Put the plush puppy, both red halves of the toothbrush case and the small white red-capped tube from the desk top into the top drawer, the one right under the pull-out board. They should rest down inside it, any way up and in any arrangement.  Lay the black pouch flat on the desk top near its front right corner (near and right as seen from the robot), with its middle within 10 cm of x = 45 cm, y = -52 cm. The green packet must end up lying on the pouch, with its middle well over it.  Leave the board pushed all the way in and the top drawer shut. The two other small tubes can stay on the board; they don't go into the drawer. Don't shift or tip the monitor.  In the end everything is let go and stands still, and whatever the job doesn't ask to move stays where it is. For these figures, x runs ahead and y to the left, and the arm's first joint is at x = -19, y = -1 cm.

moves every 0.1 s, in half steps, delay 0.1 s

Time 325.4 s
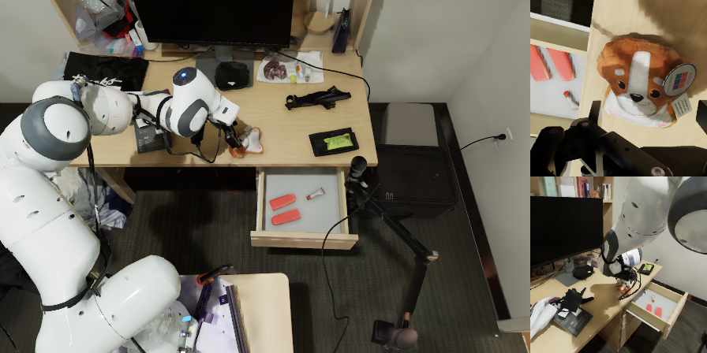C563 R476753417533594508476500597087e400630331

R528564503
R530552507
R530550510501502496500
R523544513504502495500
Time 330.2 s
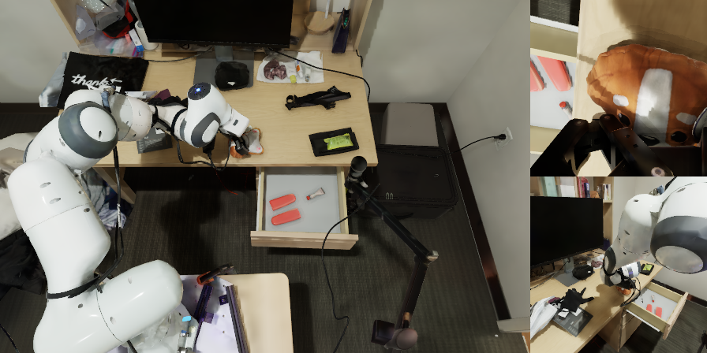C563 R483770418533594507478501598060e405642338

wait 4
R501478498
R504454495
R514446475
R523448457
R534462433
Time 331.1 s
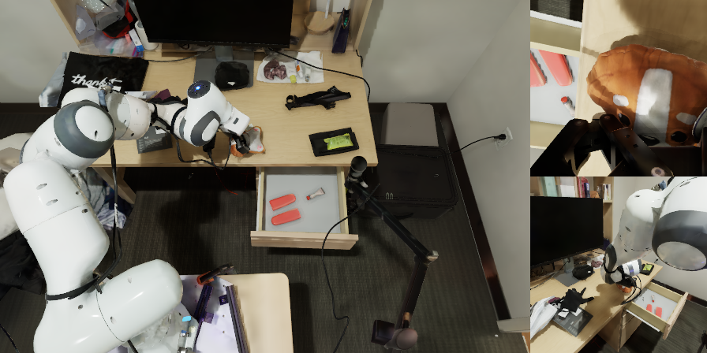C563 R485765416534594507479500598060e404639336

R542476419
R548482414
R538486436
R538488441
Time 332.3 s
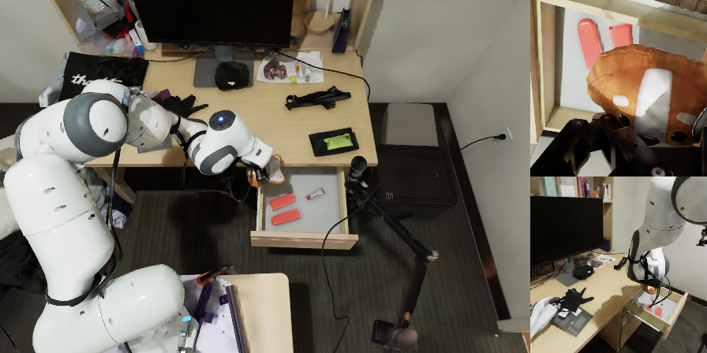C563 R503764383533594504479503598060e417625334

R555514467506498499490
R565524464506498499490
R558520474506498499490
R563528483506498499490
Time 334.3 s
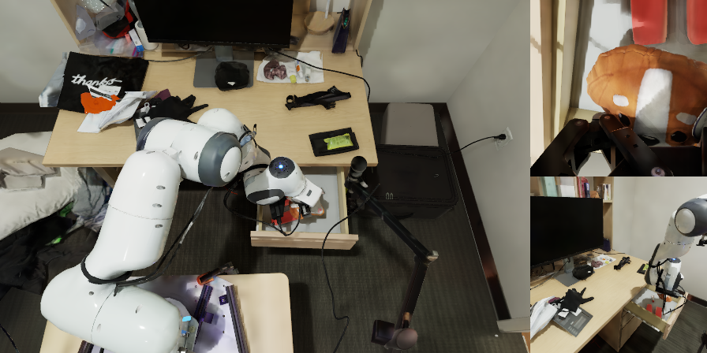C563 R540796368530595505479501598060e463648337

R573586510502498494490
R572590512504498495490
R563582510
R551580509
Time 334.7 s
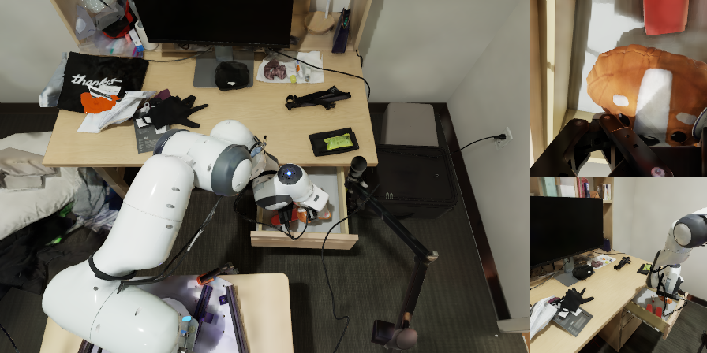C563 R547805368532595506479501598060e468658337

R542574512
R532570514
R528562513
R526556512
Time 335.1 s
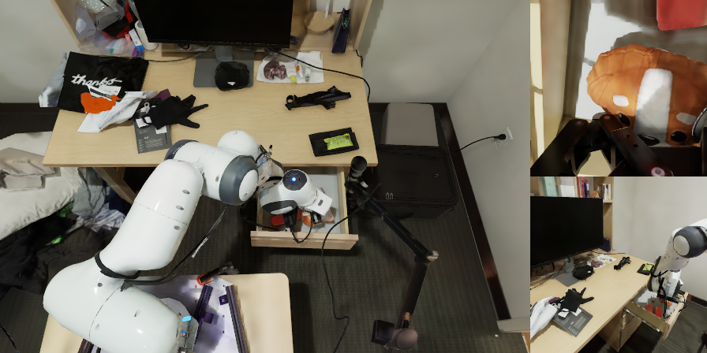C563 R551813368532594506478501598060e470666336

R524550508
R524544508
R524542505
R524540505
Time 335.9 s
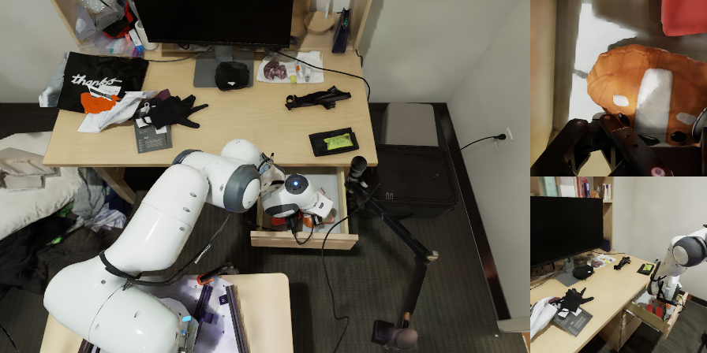C563 R552819369532594507478500598060e471673335

R517520501
R517518501
R516518499
R516518499
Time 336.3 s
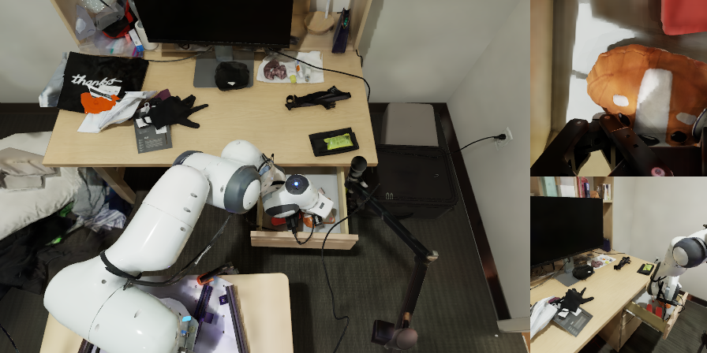C563 R553820369532594507478500598060e472674335

R511514498
R506508502
hold
R499498504
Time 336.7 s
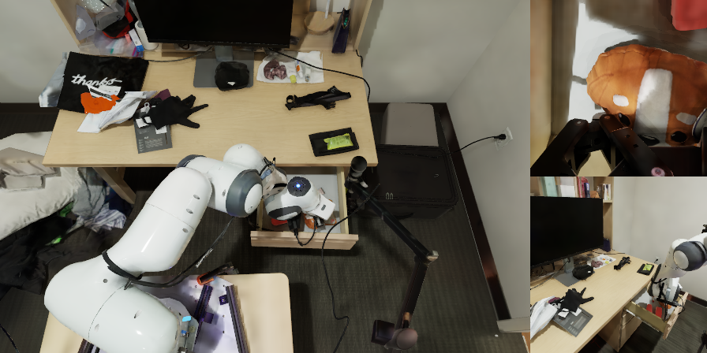C563 R555822369533594507479500598060e472677334

R498496503
R496496499
R497498498
R497498498
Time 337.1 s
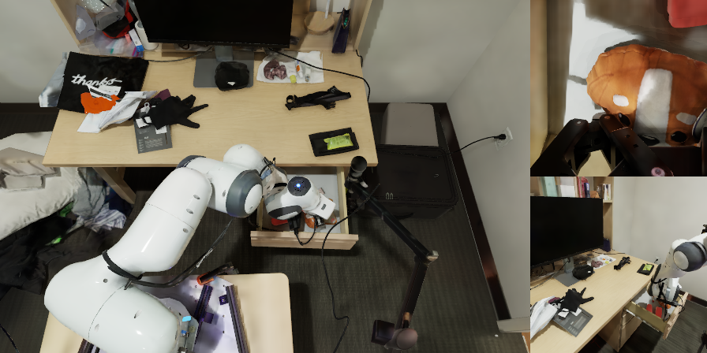C563 R555822369533594507479500598060e472677334

R497498498
R497498498
R497498498
R497498498
R497498498
R497498498
R497498498
R497498498
R497496498
R497496498
R498496499
R498496499
R500496500
R500496500
R500496500
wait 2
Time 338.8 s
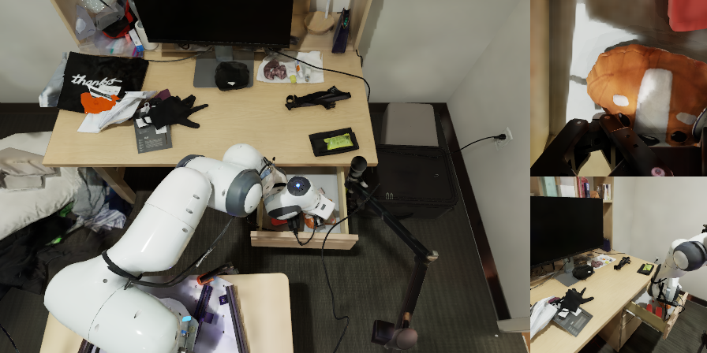C563 R554822369532594507479500598060e472677334

hold
hold
hold
R500500500500500500528
R500500500500500500528
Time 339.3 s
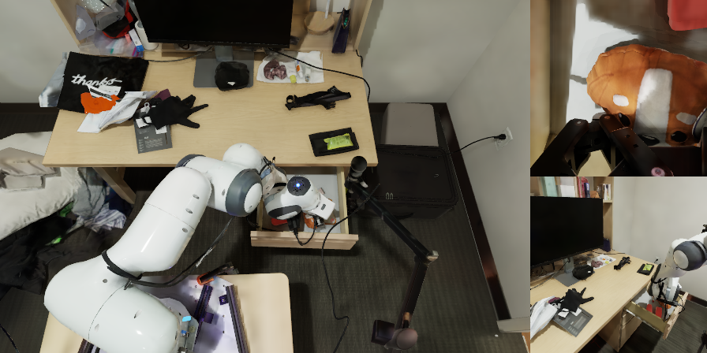C563 R554822369532594507479500598060e472676334

R500500500500500500528
R500500500500500500520
R500500500500500500511
hold
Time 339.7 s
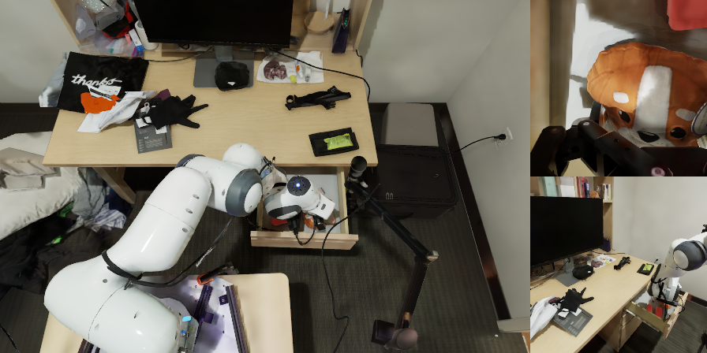C563 R554821369532594507479500598087e472676334

hold
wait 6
R485456496
R468410493
R451390485502512501500
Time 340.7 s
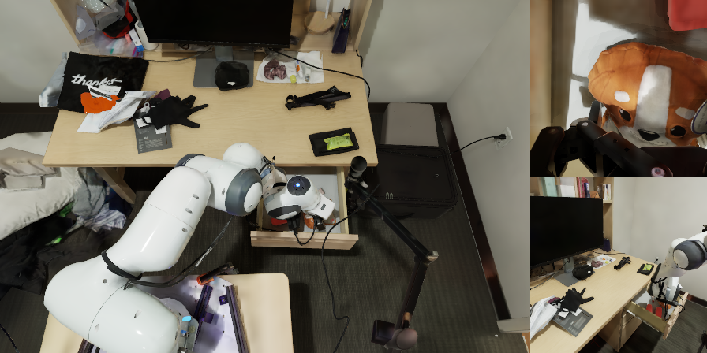C563 R554819368533594506479501598087e471672335

R433388479502524504500
R419404474502536507500
R414422465501546508500
R415436460500552510500
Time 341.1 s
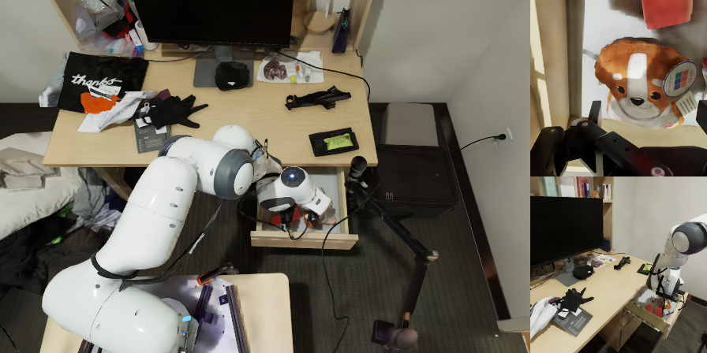C563 R547806367532595504491498600087e466659338

R417444460500556510500
R425448460502556511500
R429452461502558511500
R437458457503558512500
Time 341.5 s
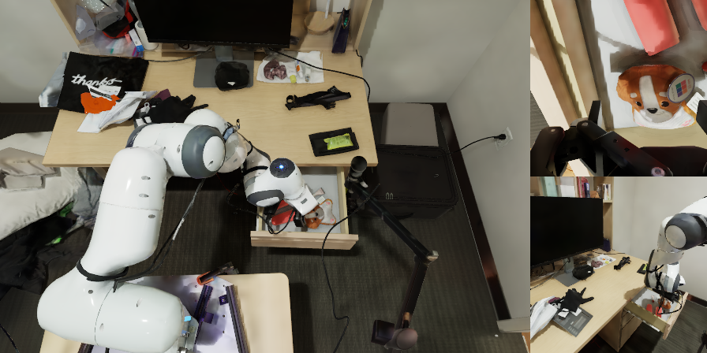C563 R534797361527596495521499598087e451650342

R442460454503558512500
R450470444504556511500
R456476436504556511500
R462484428504556511500
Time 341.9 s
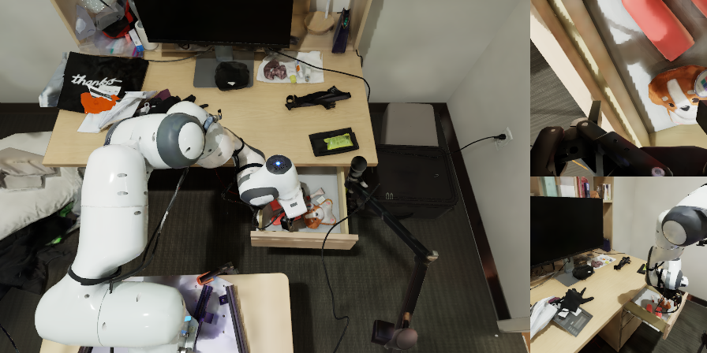C563 R527792353520597489548499588087e444644342

R467490425503556512500
R472492428504556511500
R475494431504556511500
R475494433504556511500
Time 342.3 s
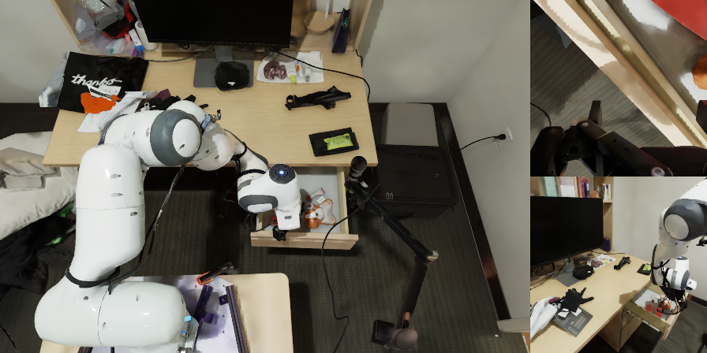C563 R522791340512598485571502571087e444640341

R477496435506556512500
R482498441507556510500
R484502448507554510500
R491514466508540509500
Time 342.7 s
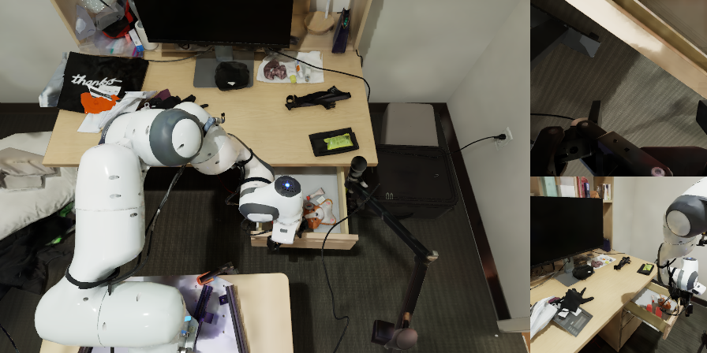C563 R519791328504598483587505549087e445639340

R496524482507526508500
R500554500506514505500
R500580510505508504500
R503578515
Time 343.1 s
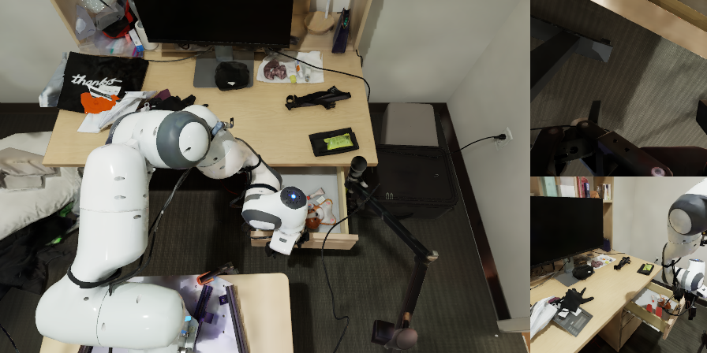C563 R517793324499599484592507539087e449639340

R514572528
R520562540
R519550555510492497500
R514542561517486498500
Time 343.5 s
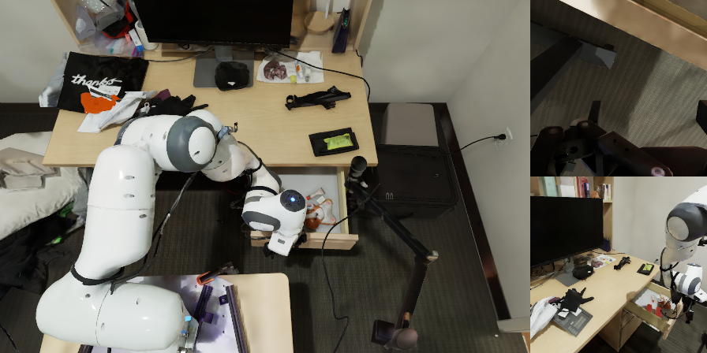C563 R516801327498599485592508539087e451644341

R513534562521482499500
R516530558523478500500
R515528569530472500500
R510528593539464502500
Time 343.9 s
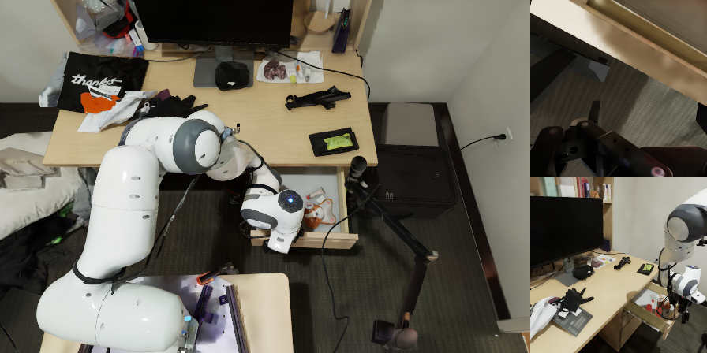C563 R515804332497600493588506547087e454645340

R505526612545460504500
R503522625548458504500
R501520631548456504500
R497520633549456505500
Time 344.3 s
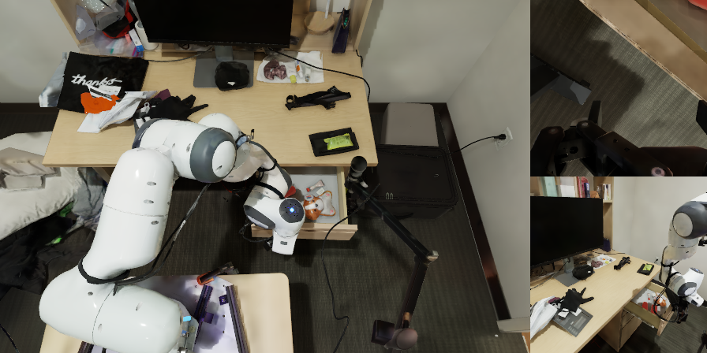C563 R514807343495599511577497564087e461645338

R493522635548456506500
R494524634548456506500
R493528631549456505500
R495534629549458505500
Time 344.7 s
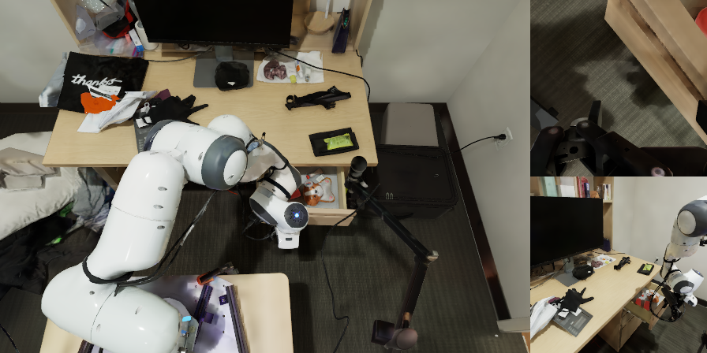C563 R512808356488596527564487575087e466646336

R495540622547458498500
R494546616546458492500
R491548614545460487500
R490550613545460484500
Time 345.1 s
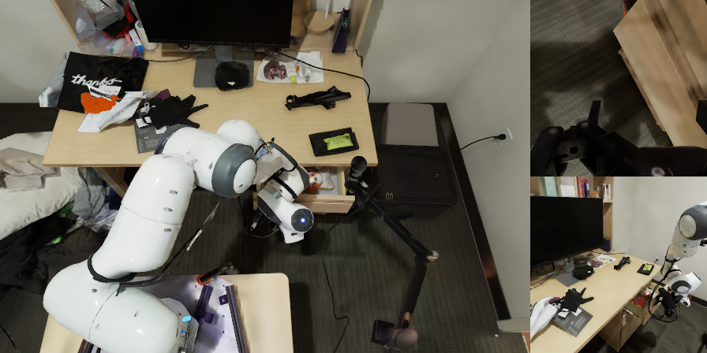C563 R509811371480587545545468583087e470651335

R491550614543460483500
R493548615543460483500
R498544614542464474500e526580492
R501542614541470469500e520578493
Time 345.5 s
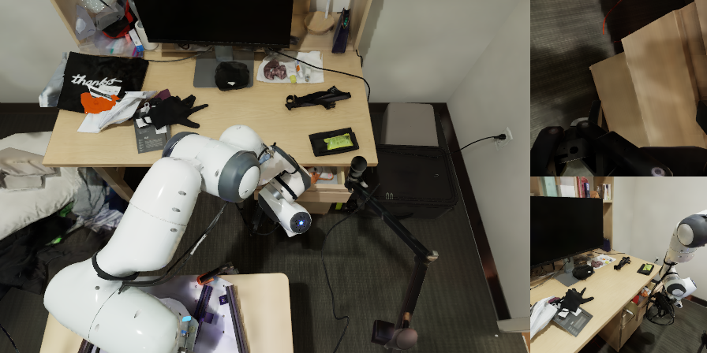C563 R506815384477580556524449583087e471658335

R507536613541472463500
R505536612539474462500
R502534610536474462500
R501534604535476464500
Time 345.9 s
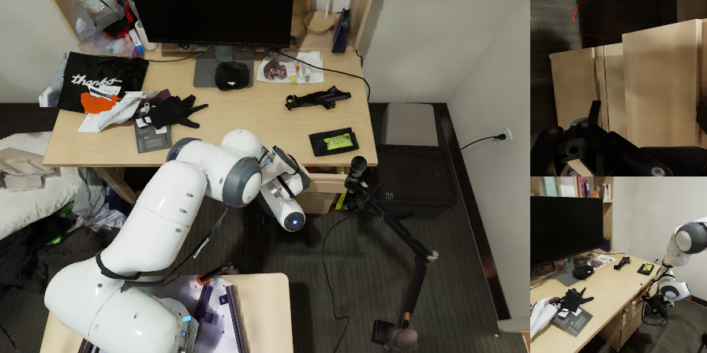C563 R507817398483573567502433574087e472664335

R500532583526480472500
R498530566519488482500
R494528554510492490500
R493528545506496495500
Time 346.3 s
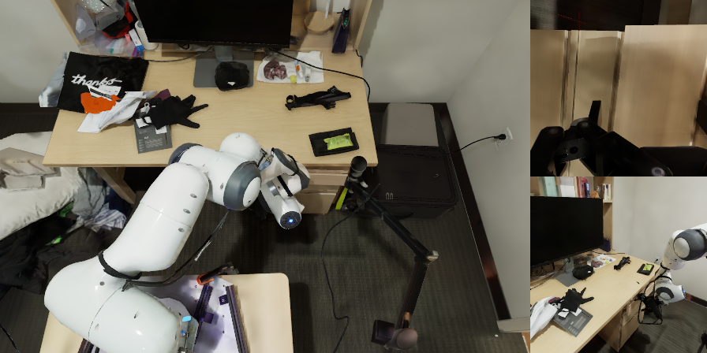C563 R508817406486567573489426567087e471669336

R493526542
R493526542
R494526541
R496526535
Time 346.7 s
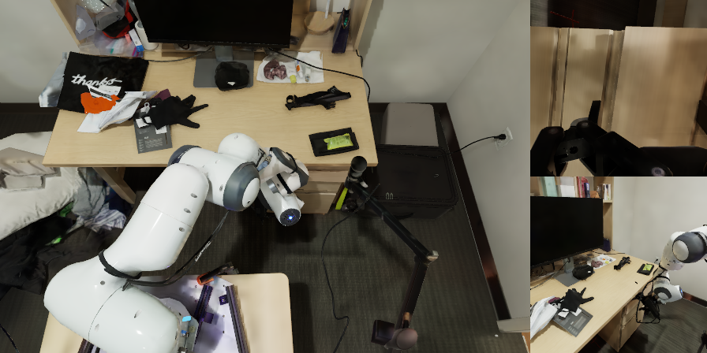C563 R507817410485566574487425565087e470671336

R497526533
R499526532
R501526528
R500526530
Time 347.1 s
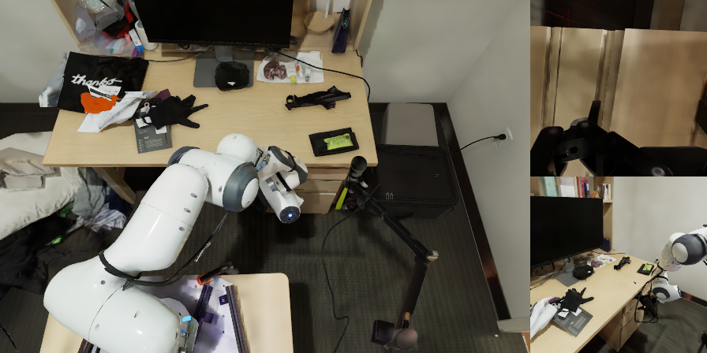C563 R507818413485565574487424564087e470672336

R500526530
R500526530
R499526524
R500526520
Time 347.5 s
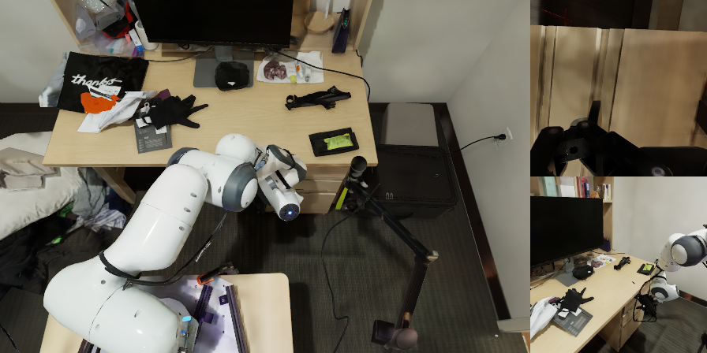C563 R507818415485565574487424564087e469673336

R499526514
R502526511
R502526511
R502526511
R502524511
R502524511
R500508507
R498490503500500500500
R498486489
R497484475
R498476456
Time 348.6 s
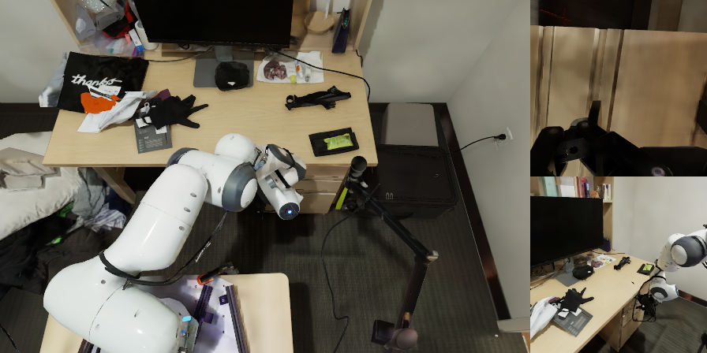C563 R507818415485565574488424564087e469673336

R500472444
R502466444
R503466460
R505464466
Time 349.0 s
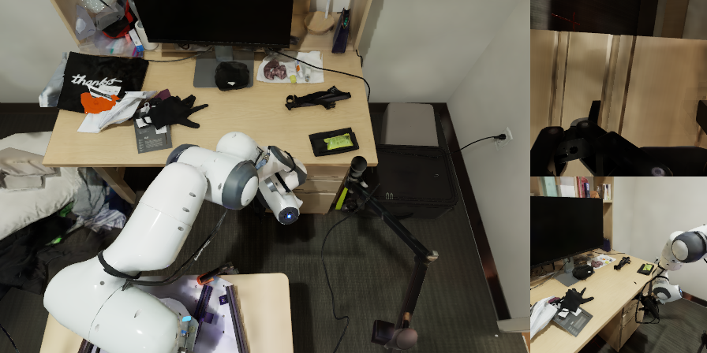C563 R506817409485567573488426566087e470669336

R503466472
R502468474
R504470475
R505472476
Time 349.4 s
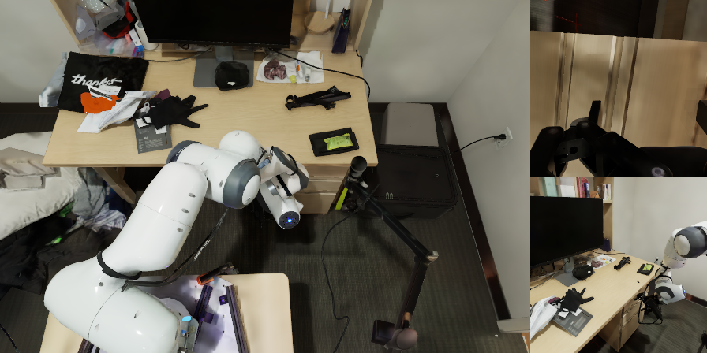C563 R506815404484567573488426566087e471665336

R507472478506500499500
R506474479506500499500
R506474482506500499500
R507476488506500499500
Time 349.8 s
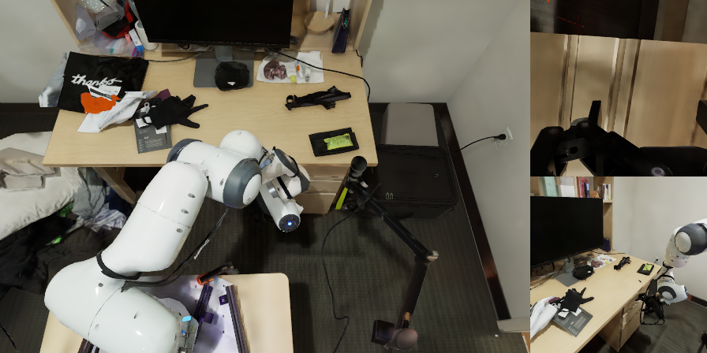C563 R506814402484567573488426566087e472663335

R508478493507500498500
R508480496507500498500
R510482497507500498500
R510482497506500499500
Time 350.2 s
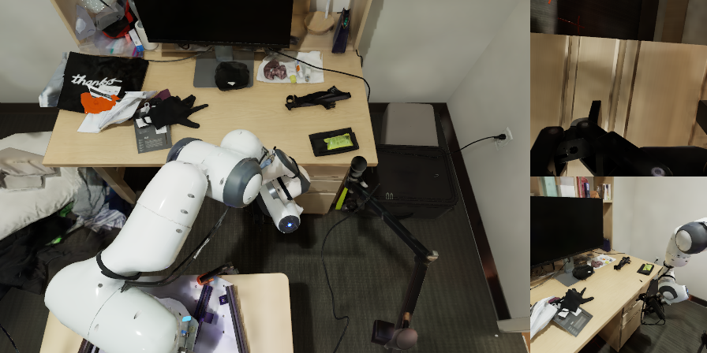C563 R505813401484567573488426566087e472662335

R510484497
R506488499
R502494501
R496498502
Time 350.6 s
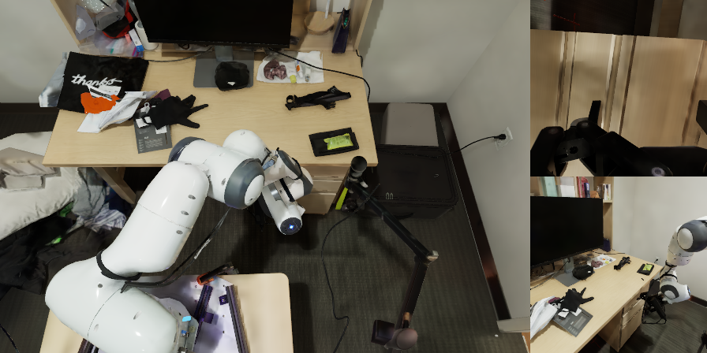C563 R507811400485565574487424564087e473661334

R495502504
R495504504
R499504502
hold
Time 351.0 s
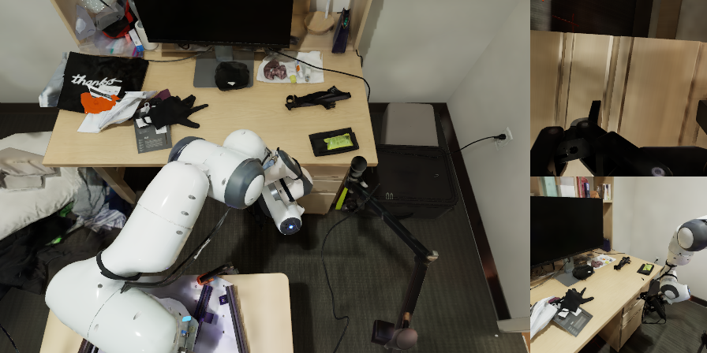C563 R506811401484565574488424564087e474661334

R503504500
R503504500
R503504500
R503504500
R503504500
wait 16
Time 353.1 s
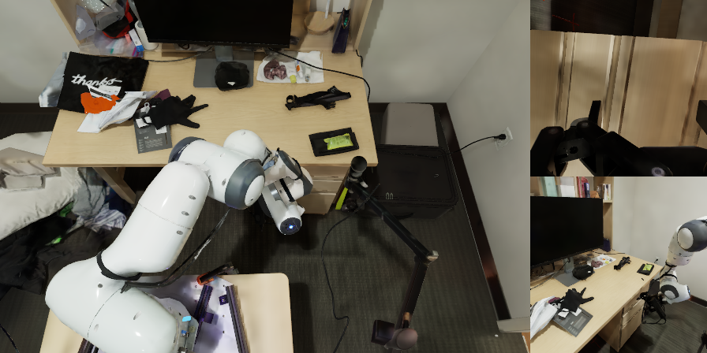C563 R507811401485565574488424564087e474661334

hold
hold
hold
hold
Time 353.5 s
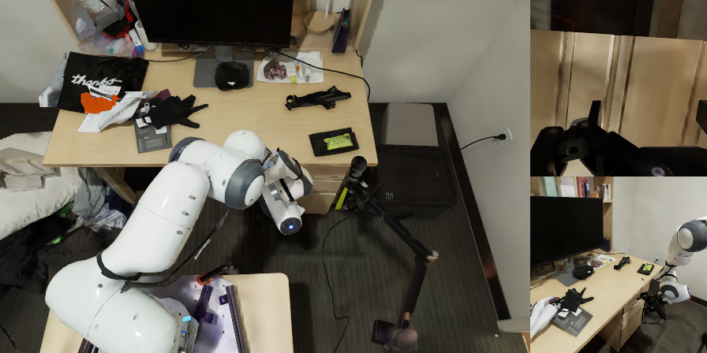C563 R507811401485565574487424564087e474661334

done
